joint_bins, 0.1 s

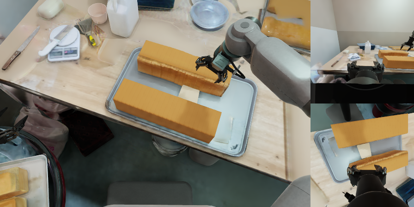R joints 51 47 -91 75 9 26 -66, 618 -242 154, 19 11 -98, 54 82 20, 89. L joints 89 -52 -84 -110 -34 33 53, 420 458 219, 90 -36 -26, -36 -93 3, 89. Camera 115 -34 935, 43 0 -90, 1 -100 0

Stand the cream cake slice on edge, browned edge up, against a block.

127 136 127 128 123 129 127 255 128 128 128 128 128 128 128 255
